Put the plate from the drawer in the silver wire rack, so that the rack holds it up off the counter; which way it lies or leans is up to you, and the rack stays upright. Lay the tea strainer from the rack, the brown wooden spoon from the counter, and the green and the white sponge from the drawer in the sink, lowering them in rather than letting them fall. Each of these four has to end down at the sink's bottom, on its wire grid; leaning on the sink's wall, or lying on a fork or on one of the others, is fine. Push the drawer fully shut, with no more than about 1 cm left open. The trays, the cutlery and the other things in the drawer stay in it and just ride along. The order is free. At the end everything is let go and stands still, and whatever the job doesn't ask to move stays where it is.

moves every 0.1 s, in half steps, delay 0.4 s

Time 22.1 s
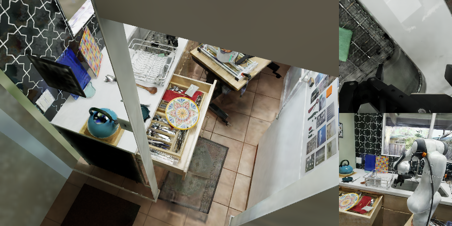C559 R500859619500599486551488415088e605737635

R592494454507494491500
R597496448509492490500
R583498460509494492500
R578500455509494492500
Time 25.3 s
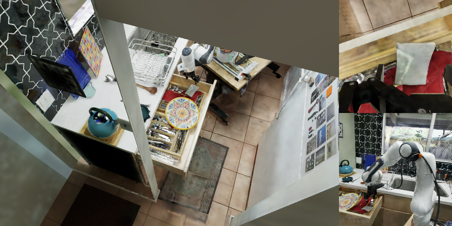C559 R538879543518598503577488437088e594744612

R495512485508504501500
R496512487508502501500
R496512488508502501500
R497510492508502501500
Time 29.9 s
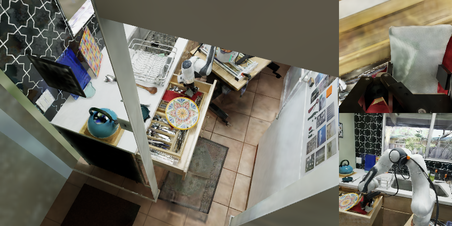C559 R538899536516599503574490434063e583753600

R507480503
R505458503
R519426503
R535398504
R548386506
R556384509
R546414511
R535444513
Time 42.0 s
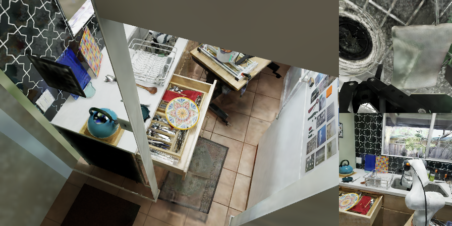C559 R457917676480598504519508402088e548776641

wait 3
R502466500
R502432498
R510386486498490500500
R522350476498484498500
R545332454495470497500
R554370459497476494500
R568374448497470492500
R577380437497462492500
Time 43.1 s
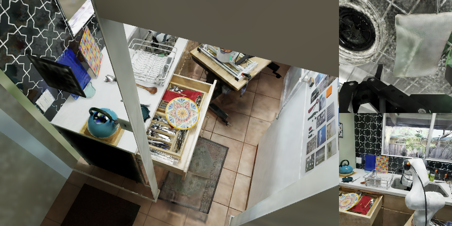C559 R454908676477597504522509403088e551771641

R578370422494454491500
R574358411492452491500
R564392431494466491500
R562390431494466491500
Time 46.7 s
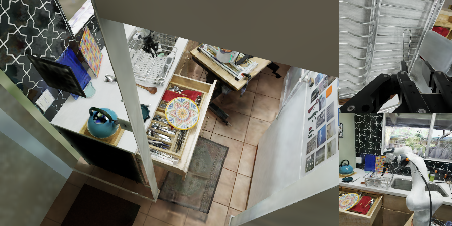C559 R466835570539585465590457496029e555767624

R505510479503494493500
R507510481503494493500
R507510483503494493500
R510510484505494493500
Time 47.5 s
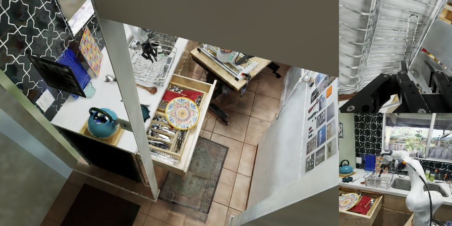C559 R466839563544583464589454503029e549776621

R511502502507500495500
R511502502507500495500
R511502502507500495500
R509502503508500497500
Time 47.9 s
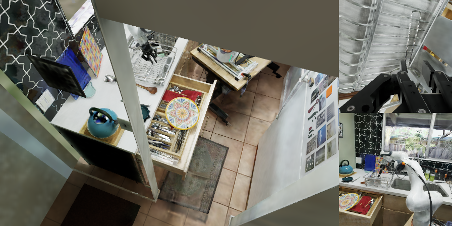C559 R465840561544582464589454505029e548779620

R504502501508502499500
R503504504506502499500
R501502504
R499502506
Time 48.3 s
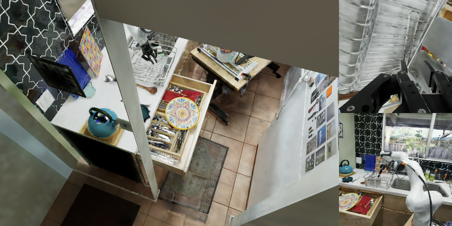C559 R466839561546581465588452505029e547779620

R499500506
R499500504
hold
hold
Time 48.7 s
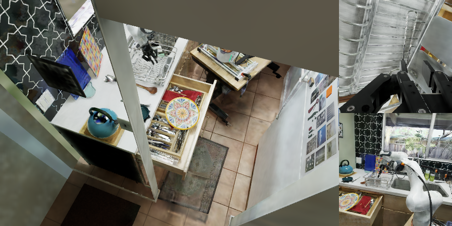C559 R467840561546582466588452504029e547780619

hold
R515522495494500503500
R529544491489500508500
R540558485487502508500
R554558483487500506500
R558546482488500504500
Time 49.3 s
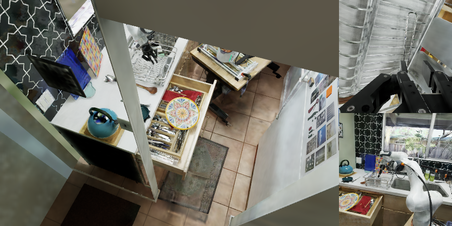C559 R467840561546582466588452503029e548779619

R556538481490500504500
R551534479493500505500
R549534476493500505500
R539522481493500505500
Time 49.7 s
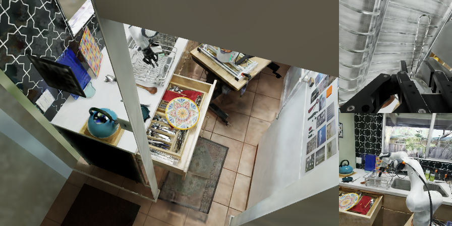C559 R469850559544582464589454504029e550775619

R532510487492500503500
R523498492492502503472
R517492495492502503472
R515492495492502503476
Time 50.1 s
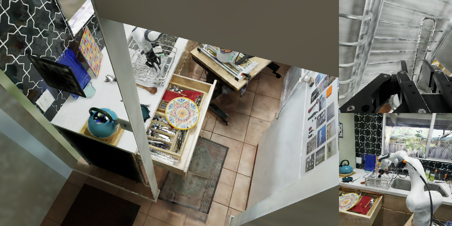C559 R473856557544582464589455505029e553771619

R512496496495502505486
R512502496494502503491
R514502498494500503491
R518504501496500501491
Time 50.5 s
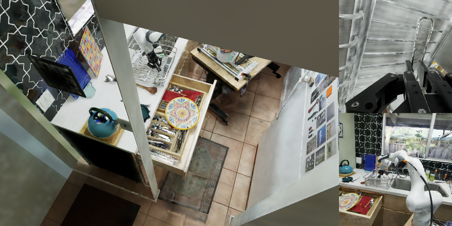C559 R475856556544582463589454505009e554769619

R519506503
R515506504
R509504503
R508504499
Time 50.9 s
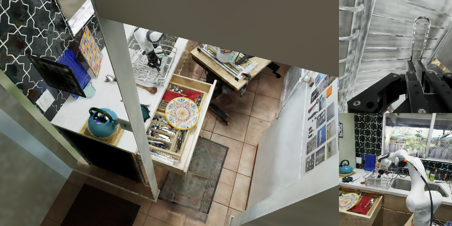C559 R474855555541582461590457505009e555768619

R495500509
R483496519
R473488535
R464482551
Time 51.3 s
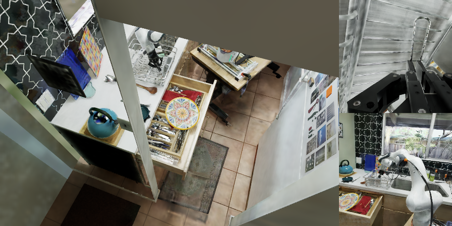C559 R475855556541582460590457504009e557766620

R460466567
R461456581
R465428581
R473404567
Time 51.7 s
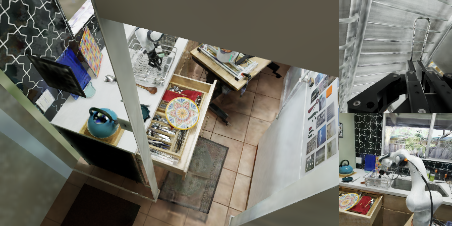C559 R475854557541582459590457505009e556766621

R480378548506496499491
R485364535508496501491
R486380527508498501491
R486404525510502500491
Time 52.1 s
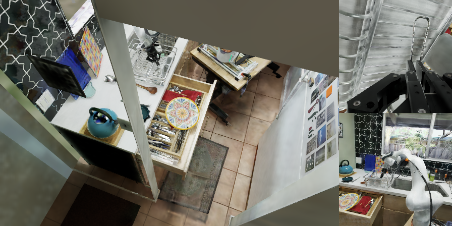C559 R472846567542580458590456506009e556765624

R485444521510502498491
R485476519510502496491
R485496517510504496491
R484504515510504496491
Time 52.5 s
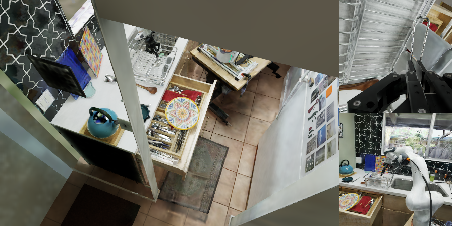C559 R472827570542581458590458509009e557763626

R484506513510504496491
R484506513510504496491
R481504509508502499491
R478496504
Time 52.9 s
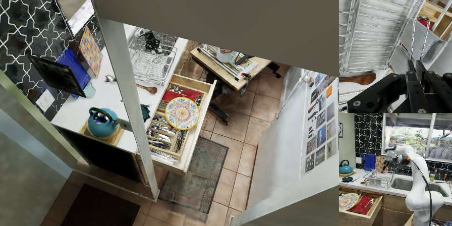C559 R472824570542581458590458508009e558763626

R480486499503500506491
R483478495501500508491
R489478496501500506491
R496484499
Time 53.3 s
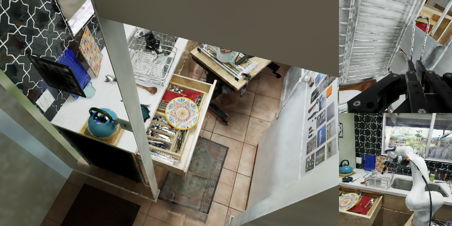C559 R471827573545580461588454506009e556765626

R500494500
hold
R503504504
R504504501
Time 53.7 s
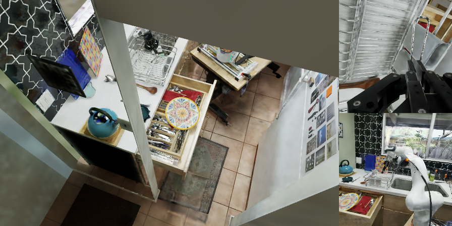C559 R469824572542582461590456505009e555767626

R504504501
R504504501
R504502501
R504502501
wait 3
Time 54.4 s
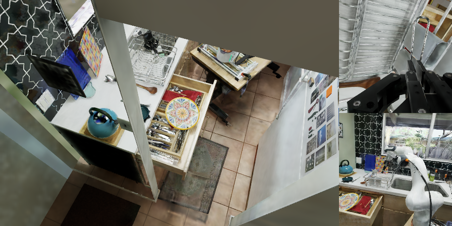C559 R469824572542582461590456505009e555767625

hold
hold
hold
R497492529501508504491
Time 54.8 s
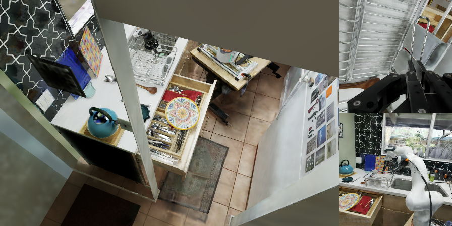C559 R470825572543582462589455505009e555766626

R496488560505518507491
R496488560505518507491
R498484573508522509491
R501484577510526509491
R500486585512530510491
R503492564509524507491
R505492568509526507491
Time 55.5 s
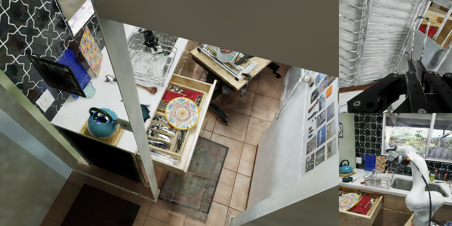C559 R468823580538584460591458497009e559762628

R505494570511528508491
R503494581514532510491
R504494564511524506491
R507492568511526508491
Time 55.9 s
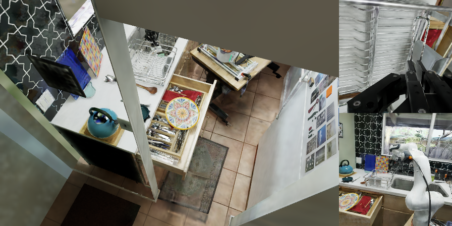C559 R468821592530586460591462486009e565755631

R504494572511528508491
R502494583514532510491
R504494562511526508491
R505494566511526508491
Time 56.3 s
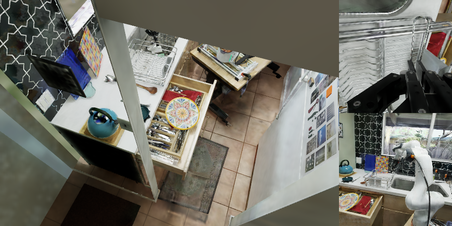C559 R468820604522589461590466473009e572750634

R503496568511528508491
R501496581514530510491
R500498563511524508491
R499504565512526510491
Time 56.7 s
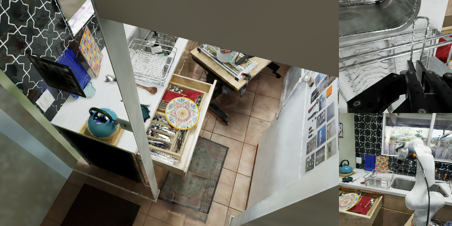C559 R468820616514592463587471461009e578747635

R497512567514530510491
R494518576516532512491
R492534576518532511491
R490548573518532513491
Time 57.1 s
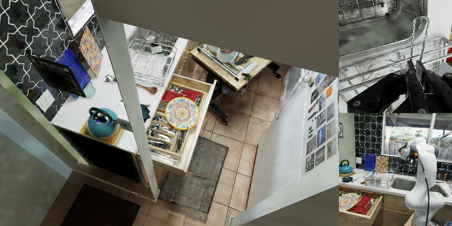C559 R469820627506594466583476449009e583744637

R486558565518532513491
R484570551518530513491
R482578539518526513491
R481582532516524514491
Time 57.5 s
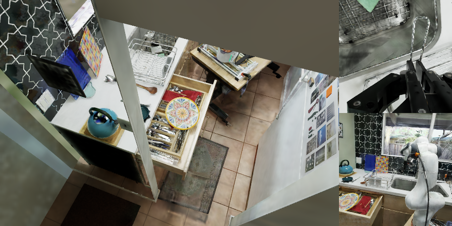C559 R468824640497596473576485436009e587742637

R483558517512518510491
R479560508511516508491
R472566503513516508491
R466580502516516510491
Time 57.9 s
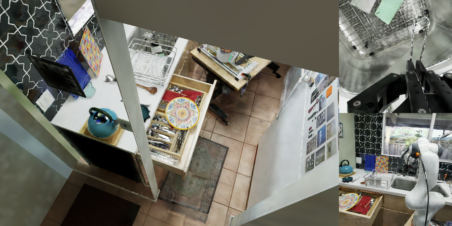C559 R467836648488598482567495426009e588742638

R467566497511512508491
R463574496511512506491
R459576499511512506491
R456586501511514508491
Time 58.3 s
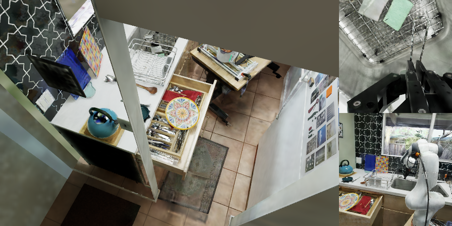C559 R466846651483598489562501422009e587742637

R459570499509512507491
R457574499509512505491
R451576500507514505491
R447584501507514505491
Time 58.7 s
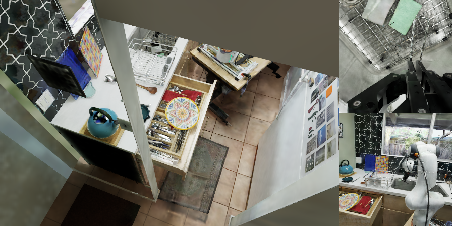C559 R464857652480598494558507419009e583744637

R451570500507512505491
R447574501505512503491
R439576500505514503491
R431584501503516504491
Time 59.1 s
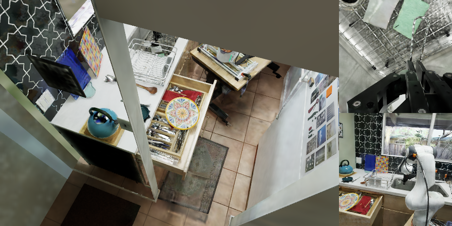C559 R462868652479598497554510416009e577747636

R435568499503512504491
R429574498498514500491
R422578495494514499491
R414584494492516499491
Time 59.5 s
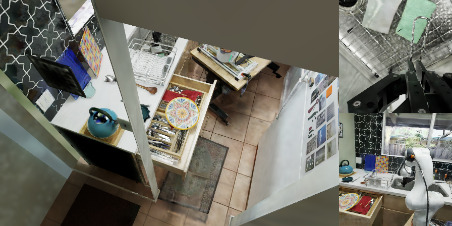C559 R460879653478598500550511414009e570752636

R422570495492514499491
R426578494492514499491
R430580491489514498491
R434578491489512498491
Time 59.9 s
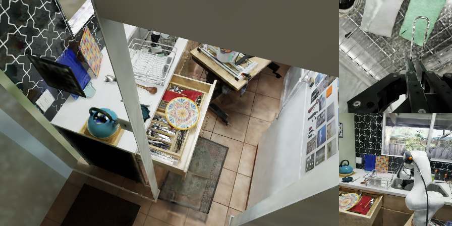C559 R455889654480598500545510411009e562758636

R437574488489512498491
R445558487490510500491
R453550485492508499491
R461544484492506499491
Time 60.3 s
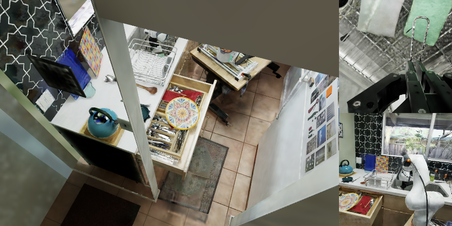C559 R450899655481598500541508409009e554766636

R465538483494506501491
R467536483494504501491
R469534483494504501491
R467532483494504501491
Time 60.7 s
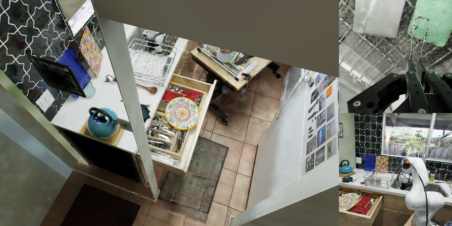C559 R447906656482598499539506408009e550772637

R467532483494506503491
R467532485494506503491
R469528485494506503536
R467522485494504503536
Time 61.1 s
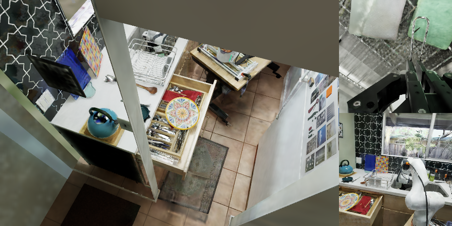C559 R447909655483598498539505408009e548775638

R467516485494504503534
R469514485495504505524
R471514484494504503514
R471514484494504503500
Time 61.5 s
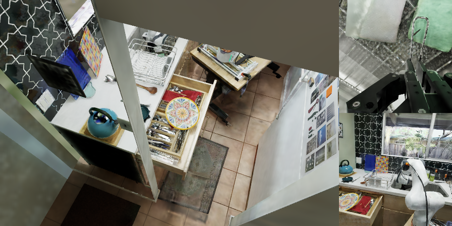C559 R447912655483599498539505408022e547776638

R474514488494504503500
R481510493
R488506498
R494500501
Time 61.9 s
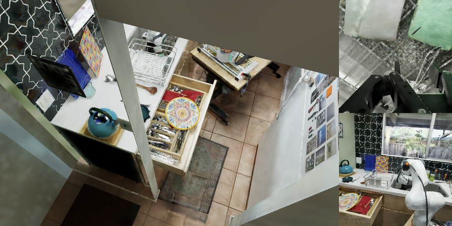C559 R445912654482598497538504408046e547777638

hold
R504496497
R506496497
R506496499
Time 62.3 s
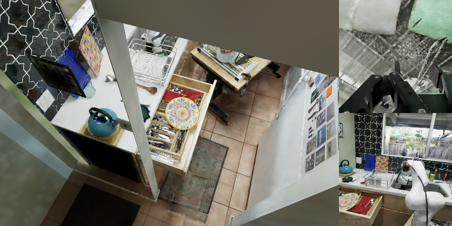C559 R442914654481598496537503407046e545780639

R506496499
R506496499
R506496499
R506496499
R506496499
R506496499
R506496499
R506496499
R506496499
R508498499
R506498499
R506498499
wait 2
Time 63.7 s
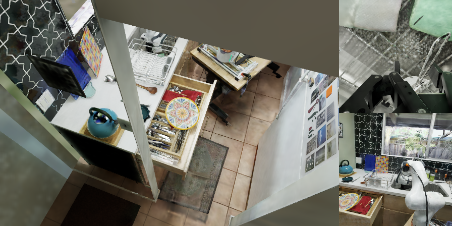C559 R442914654481598496537503407046e545780639

hold
hold
hold
R500468500
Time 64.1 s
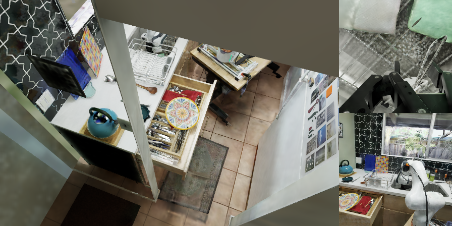C559 R443913654481598495537503407046e546779639

R502434498
R513392492498510498500
R528360485495518497500
R551348475493530495500
R569346464489540494500
R578352455489546492500
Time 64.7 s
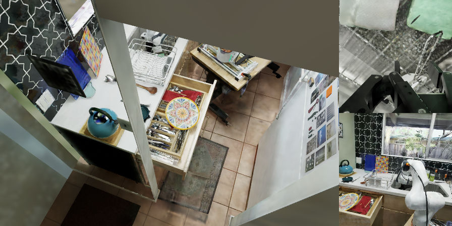C559 R442908653481598495536502407046e549775638

R581358450489548492500
R570360446491548493460
R558360444495548493460
R543358442501544494460
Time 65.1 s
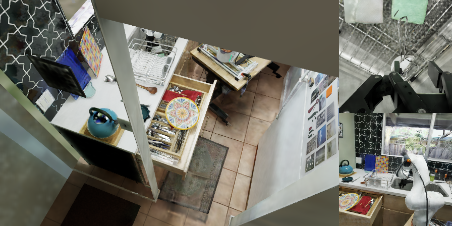C559 R449883647483598493517496402046e561760635

R531356444505542493469
R519356442509540494479
R509358444512538496490
R496362438513538496500
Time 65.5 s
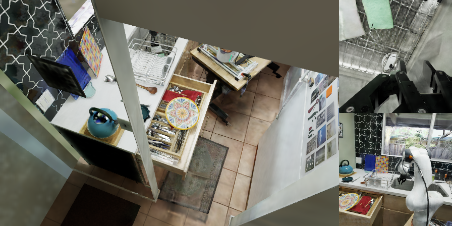C559 R456864638484598491497491400021e573750632

R485364432514536498500
R478378416512538500500
R472390403512538502500
R472418403511536502500
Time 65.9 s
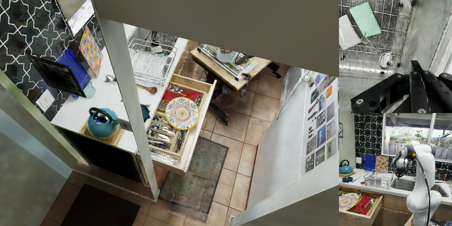C559 R461843627487599497478494403000e583744630

R471440408509532505500
R470456414507528505500
R468474442507520505500
R464484441507520505500
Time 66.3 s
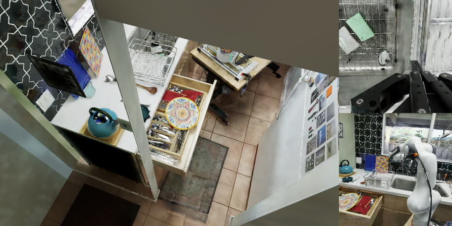C559 R461824610487599502459496409000e587742627

R463492433505520507500
R462494419505522507500
R464496431505518507500
R463498425505518507500
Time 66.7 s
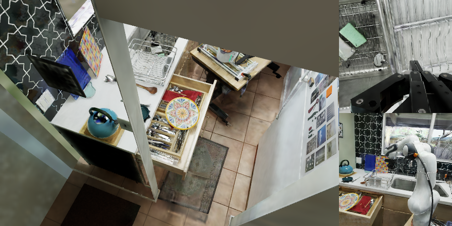C559 R461819599486599503450495414000e587743624

R463500423505518507500
R463502413504520510500
R464504429503516508500
R465506425504516510500
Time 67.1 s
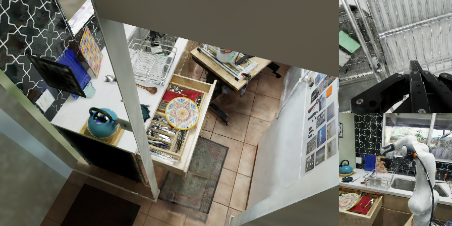C559 R461819587484599503443493418000e586744621

R463506421504518510500
R461506409502520512500
R461506423504516512500
R460508417502516512500
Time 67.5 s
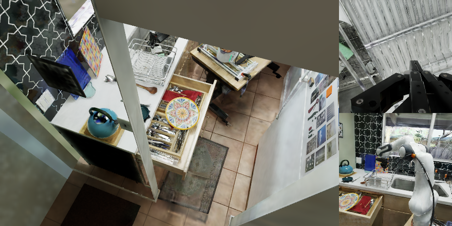C559 R461819577482598504437492423000e584745618

R458508416502516512500
R456508406500518514500
R458506420502514512500
R458508416502516512500
